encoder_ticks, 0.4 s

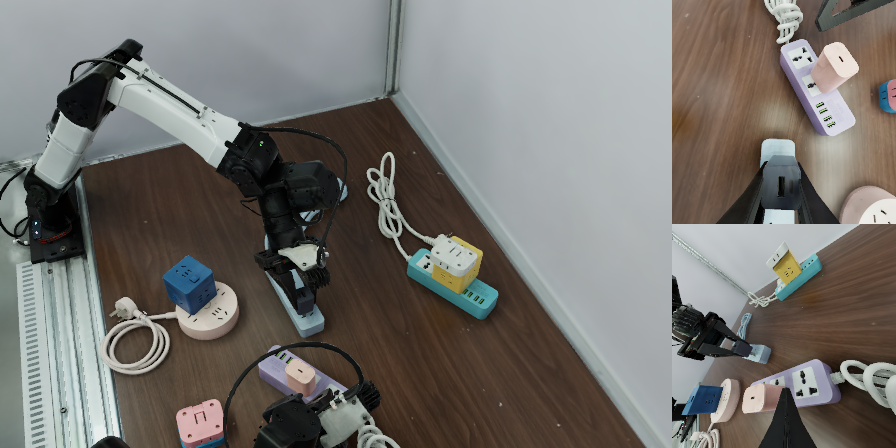R joints 30 96 28 45 -18 38, 330 -154 76, 60 70 -39, 35 -67 -65, 0. L joints -38 125 96 -35 26 37, 357 22 67, 3 -59 -81, -99 -13 6, 27. Camera 185 -572 896, 24 64 -73, 94 -35 0
2386,3144,2363,2557,1840,2478,0,1611,3469,3144,1645,2347,2470,27

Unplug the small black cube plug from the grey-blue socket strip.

2386,3144,2363,2557,1840,2478,0,1612,3482,3141,1648,2349,2469,0
